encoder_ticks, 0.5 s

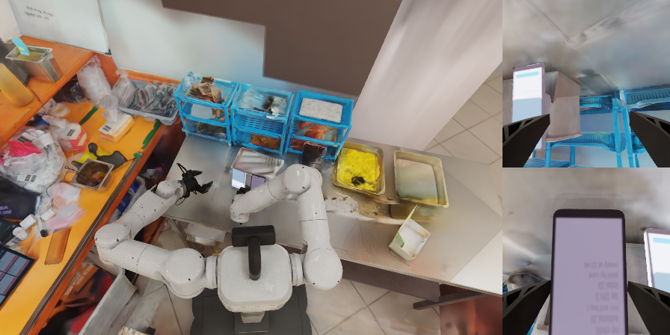R joints 17 -91 -45 -103 -15 44 68, 453 -40 111, 66 -30 -69, 37 93 -5, 74. L joints 14 -21 14 -92 107 -3 17, 532 215 119, 61 -59 -53, 69 72 1, 89. Camera -191 24 1314, 54 -3 -84, -4 -100 1
2239,1009,1531,871,1877,2547,2822,74,2203,1807,2212,1004,3263,2015,2239,89

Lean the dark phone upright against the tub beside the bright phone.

2182,852,1440,964,1825,2716,2879,54,2203,1807,2212,1004,3263,2015,2239,90
